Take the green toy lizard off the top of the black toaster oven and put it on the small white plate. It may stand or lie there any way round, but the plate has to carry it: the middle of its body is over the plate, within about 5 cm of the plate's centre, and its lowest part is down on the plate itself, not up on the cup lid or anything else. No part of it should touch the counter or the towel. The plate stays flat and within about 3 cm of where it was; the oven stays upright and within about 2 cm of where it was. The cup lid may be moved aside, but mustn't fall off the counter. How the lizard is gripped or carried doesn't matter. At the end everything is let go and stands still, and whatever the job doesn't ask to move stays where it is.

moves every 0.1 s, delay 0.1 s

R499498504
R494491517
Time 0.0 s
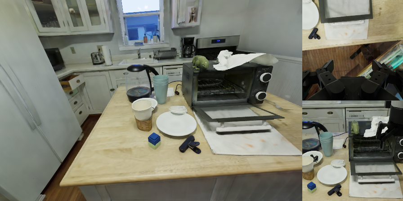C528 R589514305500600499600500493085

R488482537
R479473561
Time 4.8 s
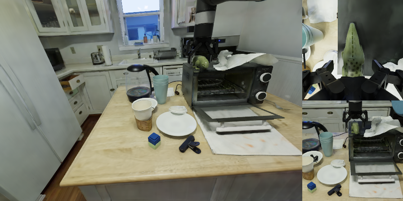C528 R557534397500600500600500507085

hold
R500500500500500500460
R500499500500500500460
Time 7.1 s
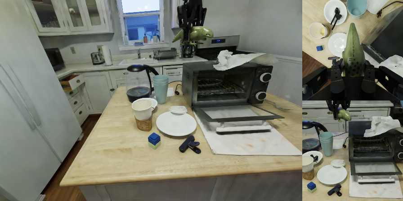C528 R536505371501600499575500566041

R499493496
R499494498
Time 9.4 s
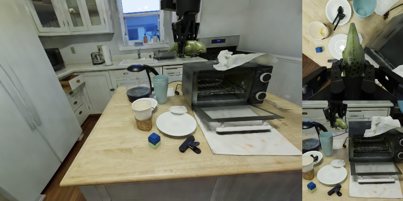C528 R530523370500600500572500569041

R479612476500496500490
R483616468500496500490
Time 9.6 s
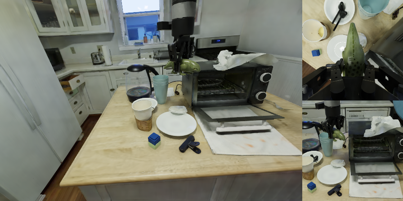C528 R528534368500600500571500570041

R486621459500496500490
R491595465500497500490
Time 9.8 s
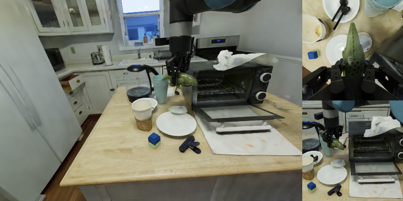C528 R525551364500600500570500571041

R495588463500497500490
R498574464
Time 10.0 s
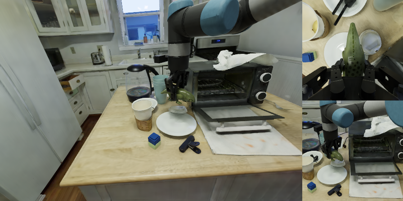C528 R524561361500600500569500572041

R499559470
R500541478
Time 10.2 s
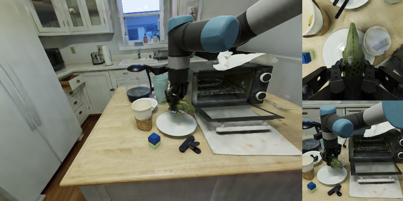C528 R524570357500600500569500573041

R500525486
R500514492
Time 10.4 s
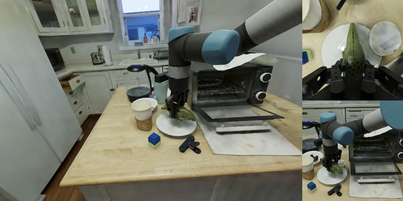C528 R524576354500600500568500573041

R499507495
R499503497
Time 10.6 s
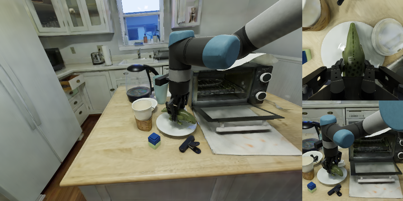C528 R524577353500600500568500573041

R499501498
hold
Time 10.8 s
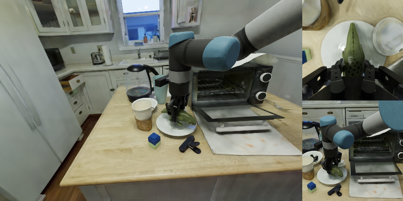C528 R524578352500600500568500573041

hold
hold
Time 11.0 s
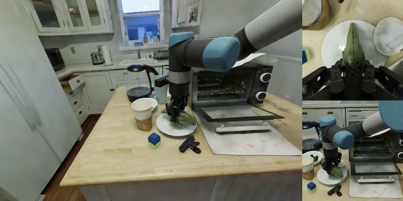C528 R523578352500600500568500573041

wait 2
R500500501500499500490
R500501501
R500502501
R500503501
R500504501
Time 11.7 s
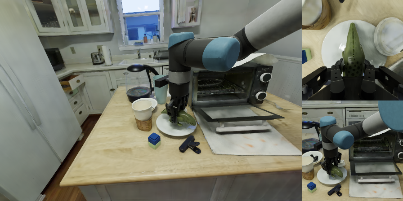C528 R523578352500600499568500574041

R500504501
R500505501
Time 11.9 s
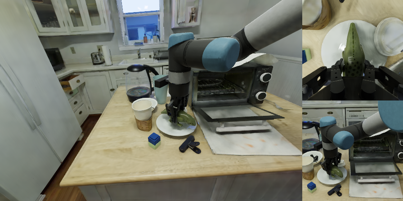C528 R523579352500600499567500574041

R500505500
R500505500
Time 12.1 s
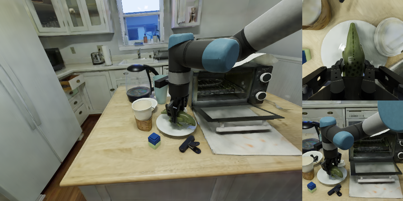C528 R523579352500600500567500574041

R501505500
R501505500
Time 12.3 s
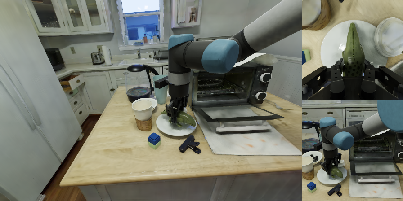C528 R523580352500600500567500574041

R501505500
R501506500
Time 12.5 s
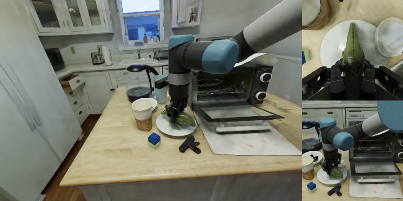C528 R523580352500600500567500574041

R501506500
R500506500
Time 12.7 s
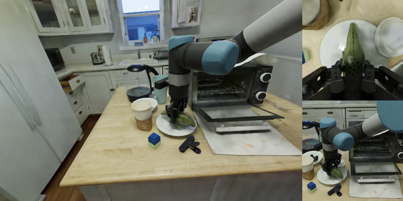C528 R523580352500600500567500574041

R500505500501499500490
R500505500
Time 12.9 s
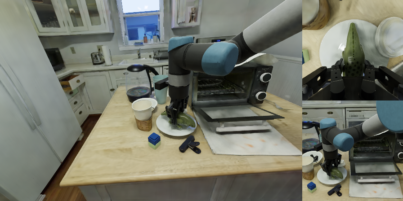C528 R523581352500600500567500574041

R501505500
R501505500
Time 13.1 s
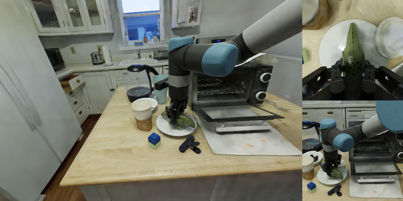C528 R523581352500600500567500574041

R501505500
R501505499
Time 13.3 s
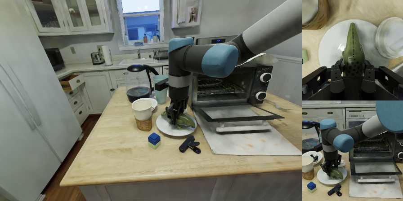C528 R523582352500600500567500574041

R500505499
R500506499
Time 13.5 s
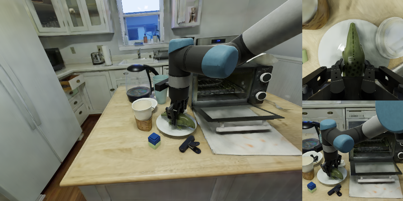C528 R523582352500600500567500574041

R500506500
R500506500
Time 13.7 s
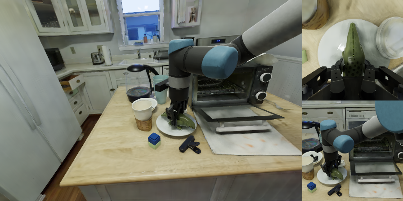C528 R523583352500600500567500574041

R501506500
R501505499
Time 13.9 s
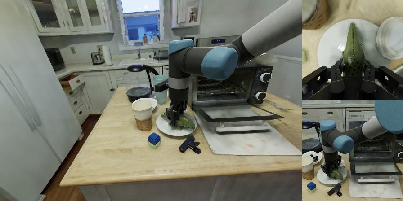C528 R523583352500600500567500574041

R501505499
R500500500
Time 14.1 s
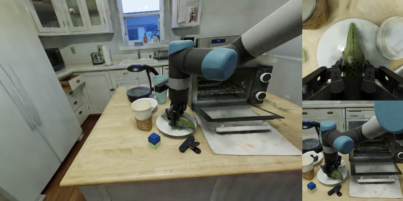C528 R523584352500600501567500575041

hold
R500499500
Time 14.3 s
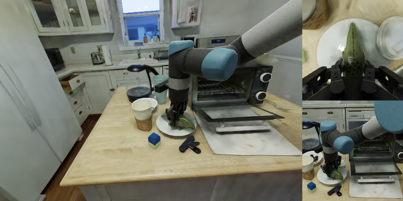C528 R523584352500600501567500575041

hold
R500499500500500500522
R500499500500500500522
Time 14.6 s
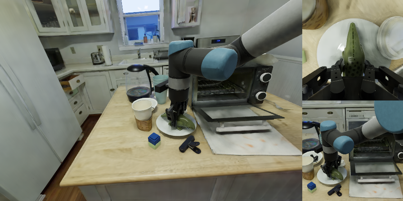C528 R523584352500600500567500575041

R500498500500500500522
R500497500500500500522
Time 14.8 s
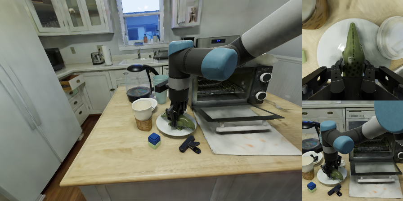C528 R523584352500600500567500575047

R500485500500500500515
R500473500
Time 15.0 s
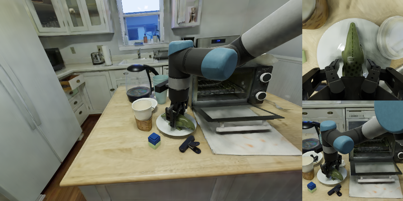C528 R523584352500600500567500575061

R500451500501500500512
R500433500501500500512
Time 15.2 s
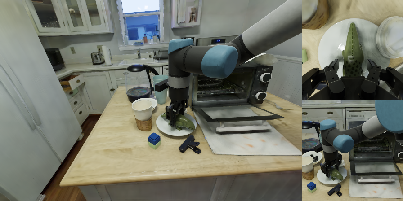C528 R523581352500600500567500575062

R500422501501500501523
R500417500501500501522
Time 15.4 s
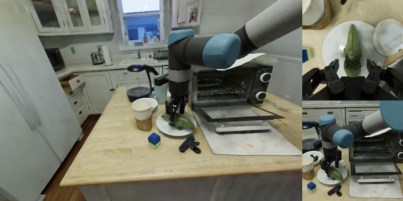C528 R523572352501600500567499575074

R500435500500500501512
R500455500500500501510
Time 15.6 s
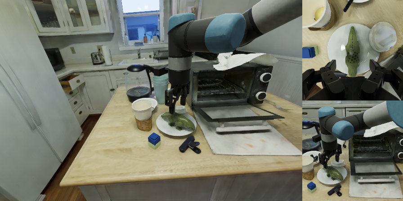C528 R523565352500600500567500575080

R500473500
R500485501
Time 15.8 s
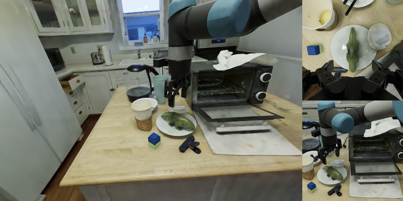C528 R523559352500600500567500575085

R500491501
R500494501
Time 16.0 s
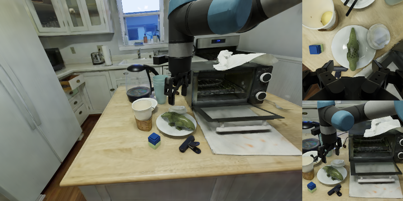C528 R523557352500600500567500575085

R500496501
R500498501
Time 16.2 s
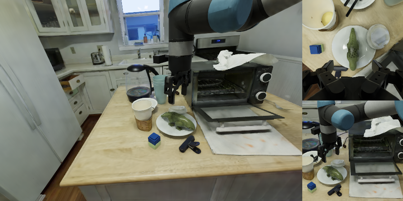C528 R523556352500600500567500575085

hold
hold
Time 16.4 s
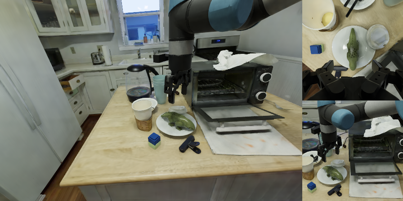C528 R523556352500600500567500575085

hold
hold
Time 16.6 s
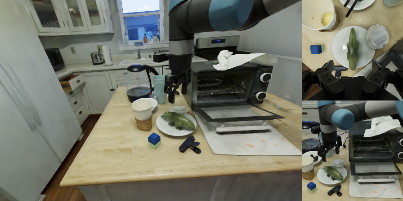C528 R523556352500600500567500575085

hold
hold
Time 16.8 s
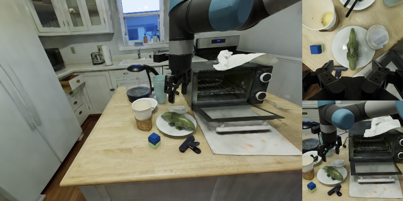C528 R523556352499600500567500575085

hold
hold
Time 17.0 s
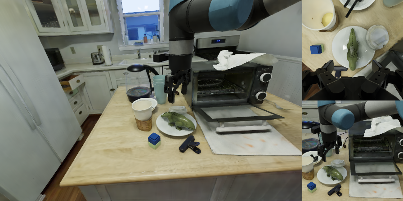C528 R523556353499600500567500575085

hold
hold
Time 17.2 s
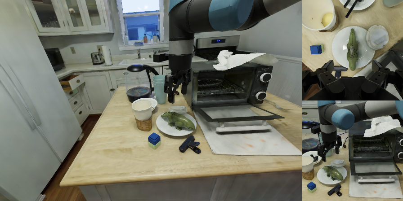C528 R523556353499600501567500575085

hold
hold
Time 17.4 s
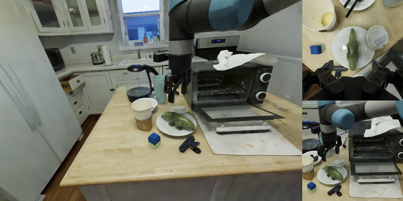C528 R523556353499600501567500575085

hold
hold
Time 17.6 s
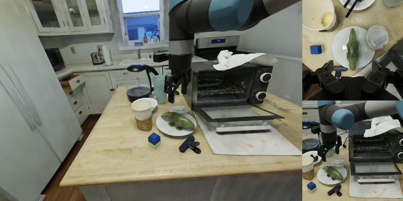C528 R523556353499600501567500575085

done
